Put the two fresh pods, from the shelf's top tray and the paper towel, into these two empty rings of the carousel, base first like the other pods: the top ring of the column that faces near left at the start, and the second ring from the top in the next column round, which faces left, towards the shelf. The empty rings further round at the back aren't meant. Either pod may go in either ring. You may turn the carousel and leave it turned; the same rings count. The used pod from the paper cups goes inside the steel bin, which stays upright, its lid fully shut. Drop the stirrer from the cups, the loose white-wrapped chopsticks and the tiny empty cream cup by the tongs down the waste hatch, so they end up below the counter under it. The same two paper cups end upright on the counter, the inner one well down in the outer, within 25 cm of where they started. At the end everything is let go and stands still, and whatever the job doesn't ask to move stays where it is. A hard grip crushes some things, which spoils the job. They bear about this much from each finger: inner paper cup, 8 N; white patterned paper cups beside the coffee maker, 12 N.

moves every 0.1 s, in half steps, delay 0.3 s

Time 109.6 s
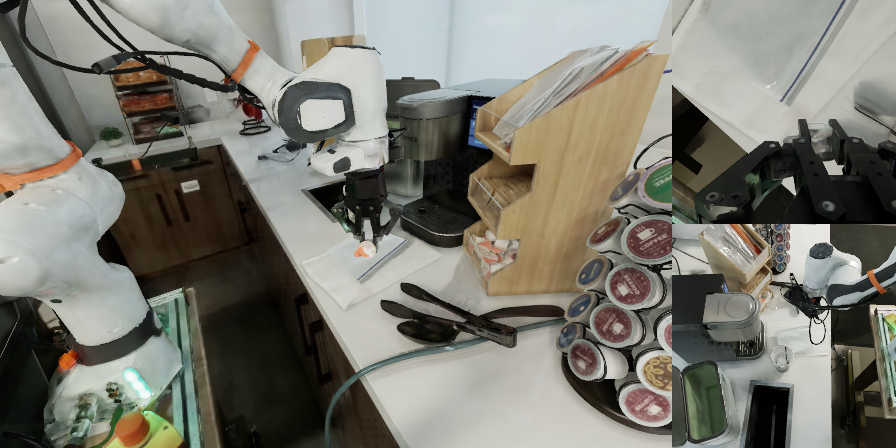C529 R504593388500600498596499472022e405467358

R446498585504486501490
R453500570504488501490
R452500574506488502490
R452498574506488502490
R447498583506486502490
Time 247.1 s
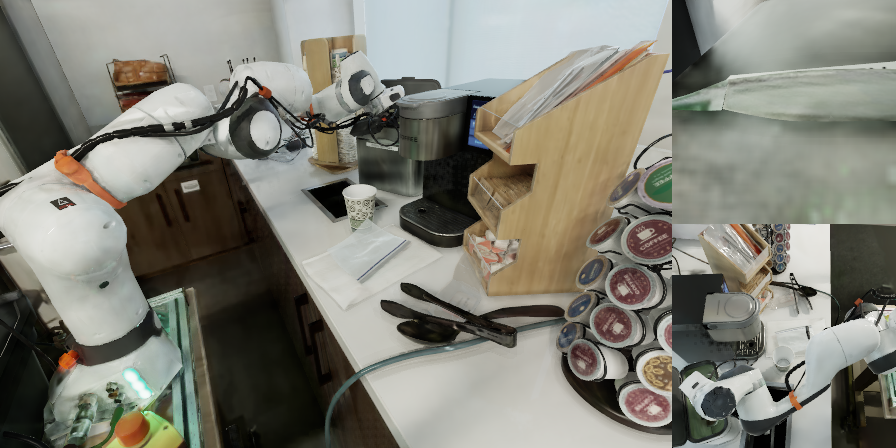C529 R548591514548588503448526581012e443536417

Re499508502
Re499508502
Re499508502
Re499508502
R497496497500504500500e499506502
R495496496500510500500e497502501
R496496494498510499500e497502503
R498496495499508497500e497504503
R496498501e497504501
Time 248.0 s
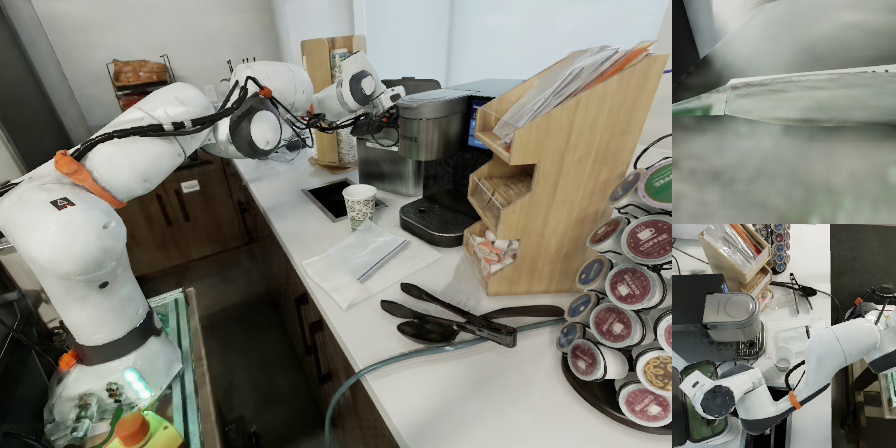C529 R548591514547588504448525582012e443536417

R495500502
hold
Re499506502
Re500506500
Re500506500
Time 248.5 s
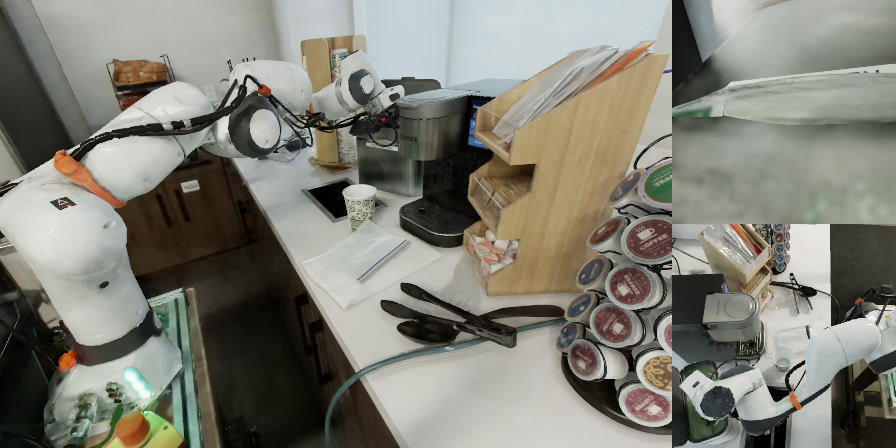C529 R547590513547588503450525583012e443535417

Re499506502
Re499506502
Re499508502
Re499508502
Re499510502
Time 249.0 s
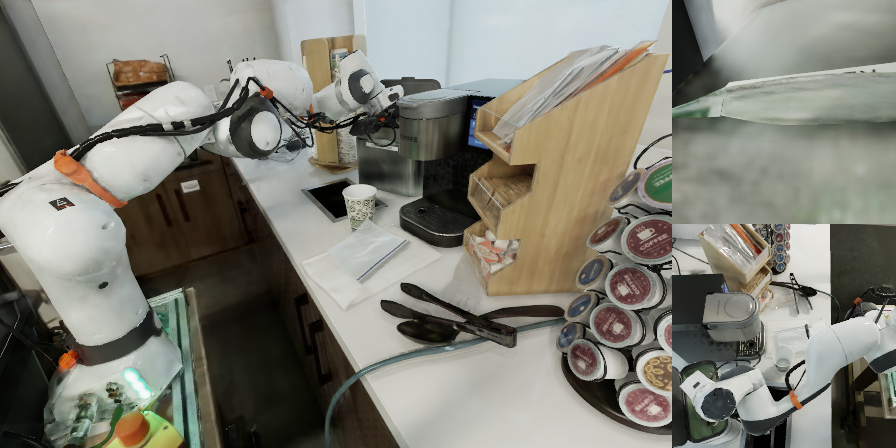C529 R547590513548588502451525583012e443535417

Re499510504
Re499512504
R502500501500500500493e501512503
R502500501500500500493e501512503
R502500501500500500495
hold
